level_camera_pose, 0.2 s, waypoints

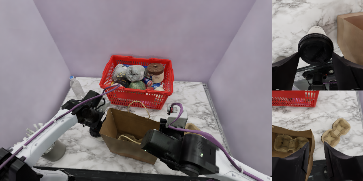R 137 522 227, 14 51 85, 99 -7 -13, 36. L -209 683 318, 13 95 29, 91 0 -42, 77. Camera 833, 0 76 65, 100 -1 0
R534631307514551585599493487036 L448671329513595529591500458077

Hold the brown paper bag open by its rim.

R532632307512550586599499487036 L448671329513595529591500458074
